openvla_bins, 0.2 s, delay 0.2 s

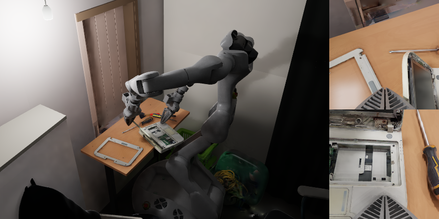R -16 87 2122, -49 83 26, -59 -53 61, 0. L -222 87 1887, -24 58 78, 81 -33 49, 0. Camera 1308, 0 -83 -56

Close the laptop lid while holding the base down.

128 128 128 128 128 128 0 133 122 129 128 128 128 0
